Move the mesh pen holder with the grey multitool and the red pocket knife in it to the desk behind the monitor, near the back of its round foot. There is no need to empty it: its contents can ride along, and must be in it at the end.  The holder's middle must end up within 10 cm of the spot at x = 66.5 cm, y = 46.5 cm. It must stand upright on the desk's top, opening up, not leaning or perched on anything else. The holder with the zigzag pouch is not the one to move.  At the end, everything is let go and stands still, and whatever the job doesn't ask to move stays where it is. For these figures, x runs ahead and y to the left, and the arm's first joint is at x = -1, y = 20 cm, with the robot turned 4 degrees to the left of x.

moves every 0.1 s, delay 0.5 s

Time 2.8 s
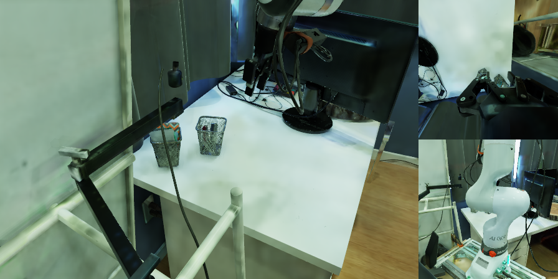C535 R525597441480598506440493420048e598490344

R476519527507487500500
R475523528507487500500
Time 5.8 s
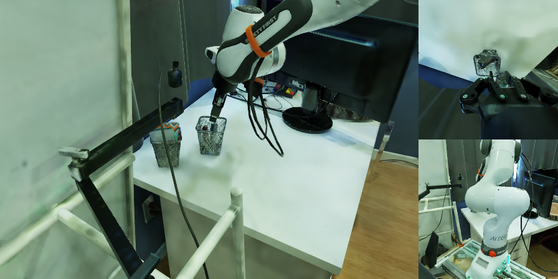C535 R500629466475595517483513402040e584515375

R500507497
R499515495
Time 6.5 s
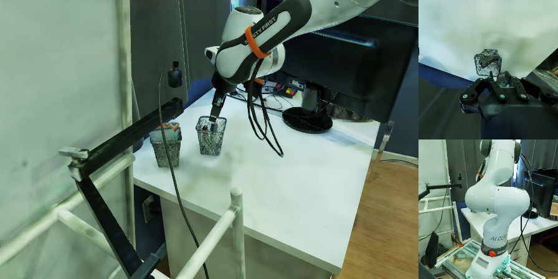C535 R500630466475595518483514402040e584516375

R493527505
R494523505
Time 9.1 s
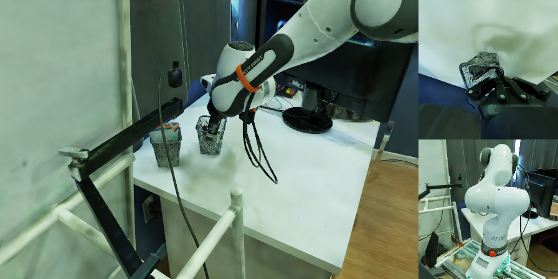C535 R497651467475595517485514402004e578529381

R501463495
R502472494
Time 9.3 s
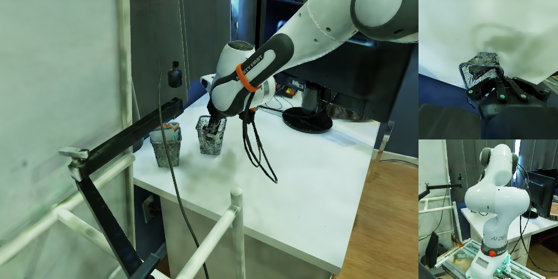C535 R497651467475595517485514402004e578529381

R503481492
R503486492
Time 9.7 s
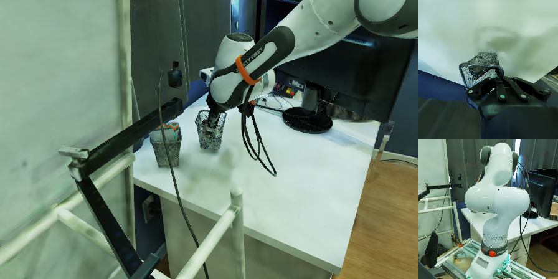C535 R496644468476595518485514402004e579526380

R504489493
R503493494
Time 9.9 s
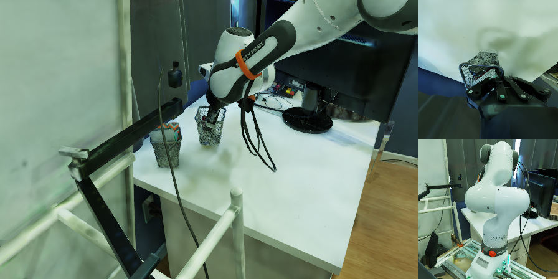C535 R496642469476595518485514402004e579526380

R502497496
hold
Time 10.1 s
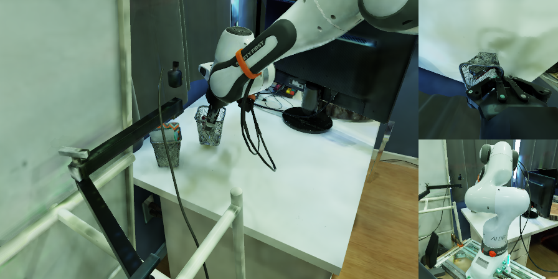C535 R496642468475595518485514402004e580525380

R500502500
R499502502
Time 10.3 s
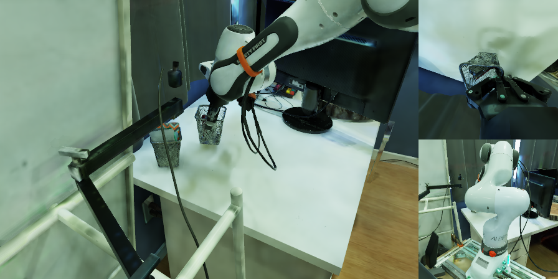C535 R496640467475595517484513402004e580523379

R498502503
R498501504
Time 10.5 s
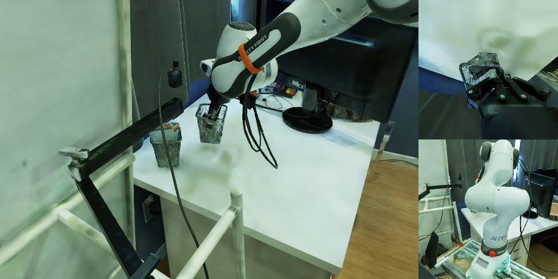C535 R497639466475595517484513402004e581522378

R498501504
R511500506
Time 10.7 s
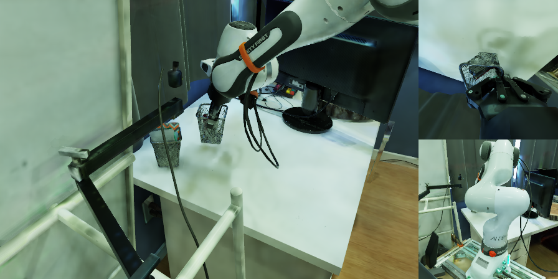C535 R497639466475595517484513402004e581521378

R523498509501501501496
R537497511501503501496
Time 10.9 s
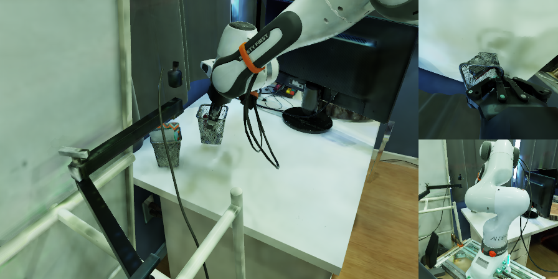C535 R497639466475596516484513402004e581521378

R546495511501504501496
R544493508501504501496
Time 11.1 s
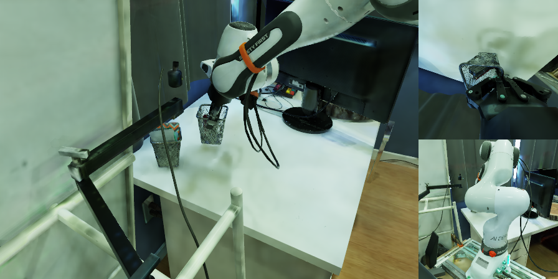C535 R497639466475596516485513402004e581521378

R544492506501503501496
R543492504501503501496
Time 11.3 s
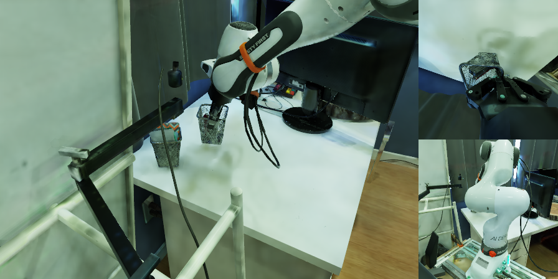C535 R499639467475596516485513402004e582521378

R544492504501504501496
R535493502502503501496
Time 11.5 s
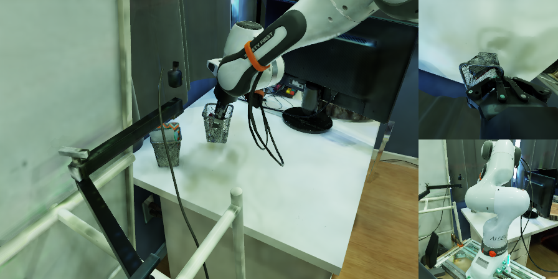C535 R506639469476596517483513402004e585520379

R535494503502503501496
R536494503502503501496
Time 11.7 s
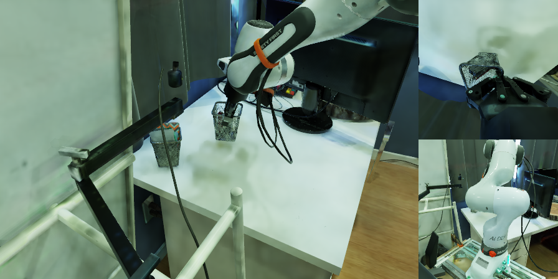C535 R513639472476596517481512403004e588519379

R541495505501504501496
R534495504501503501496
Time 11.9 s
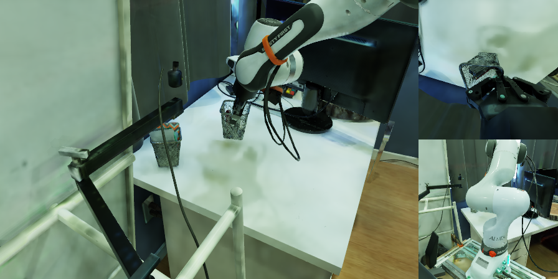C535 R520638473476596517479512403004e591517379

R536496505502503501496
R537497506502503501496
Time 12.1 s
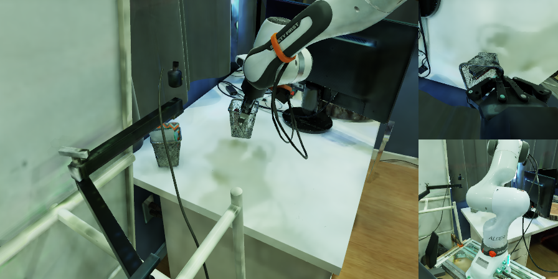C535 R526638474477596518477513403004e594516379

R541498507502504501496
R533498505502503501496
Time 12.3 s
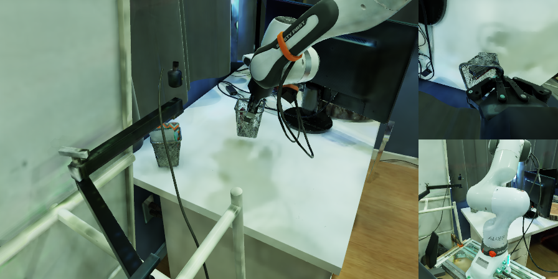C535 R531638475477596518476512404004e596514379

R534502506502503501496
R532506506502503501496
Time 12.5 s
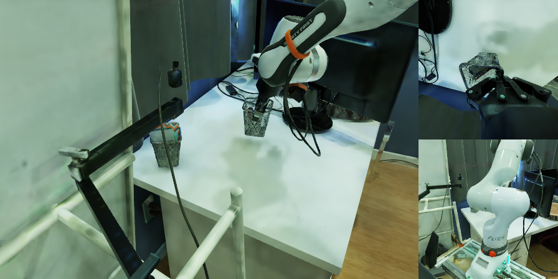C535 R538638476477596518474512404004e599514378

R531509506502503501496
R522507505502502501496
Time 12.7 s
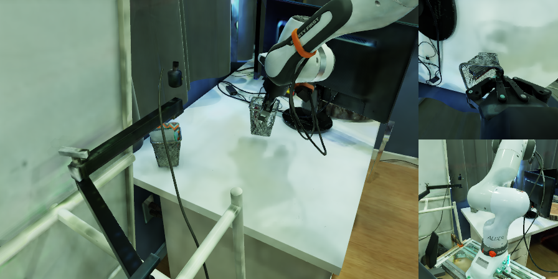C535 R544638477478596519473512405004e601513378

R514512505
R506516504
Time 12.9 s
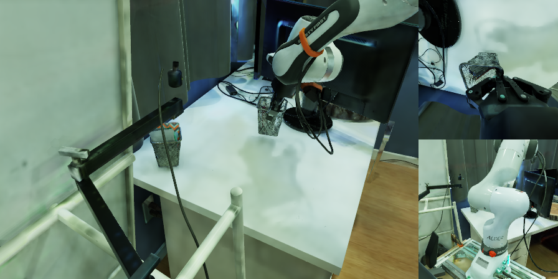C535 R550639479478596519471512405004e604513379

R501519505
R499521505
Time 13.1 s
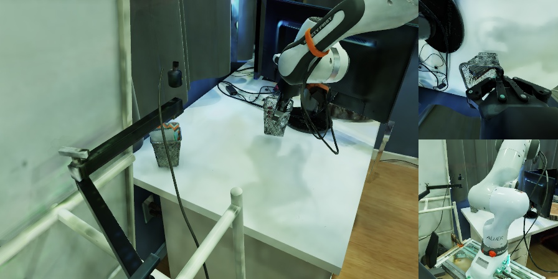C535 R555640479479596519470512405004e606513379

R500519507
R500516507
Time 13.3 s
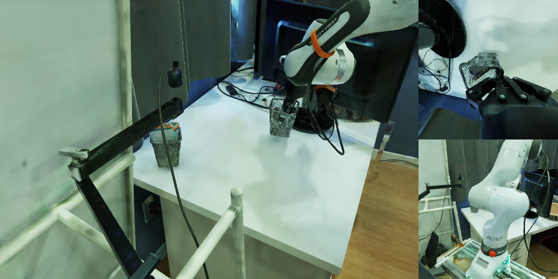C535 R559641480479596519469512406004e607513379

R500514508
R500513509
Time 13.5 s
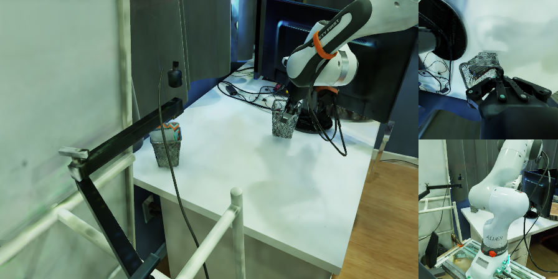C535 R560643479479596519469512406004e607513380

R499513509
R499512510
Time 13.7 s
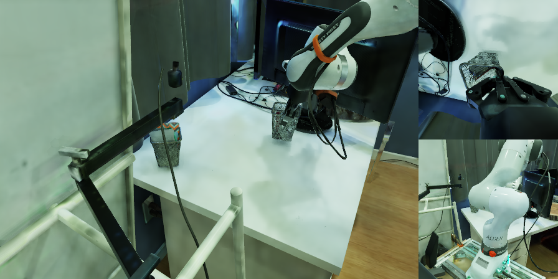C535 R560646479478596519469512406004e608515381

R499510510
R499507511
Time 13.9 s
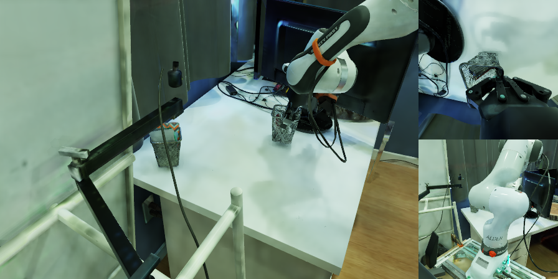C535 R560647479478596519469512406004e608516381

R499505511
R499504511
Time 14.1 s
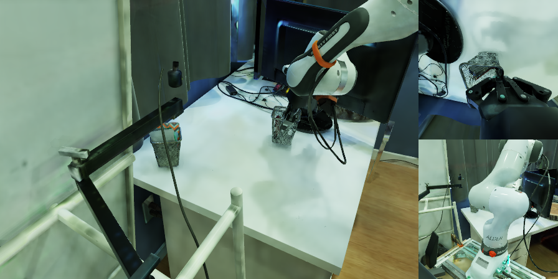C535 R560649478478596519469512406004e608516382

R499504511
R499504511
